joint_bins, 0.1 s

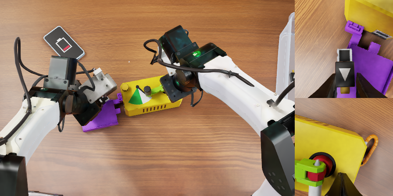R joints 31 104 73 -48 0 2, 318 -59 80, 15 11 -98, 46 -89 -2, 0. L joints -9 87 42 -26 18 41, 286 157 49, 26 -35 -90, -79 -61 1, 19. Camera 19 35 906, 31 -2 -95, -1 -100 1

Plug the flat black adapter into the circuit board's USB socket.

128 128 128 128 128 128 0 128 131 131 121 132 143 0
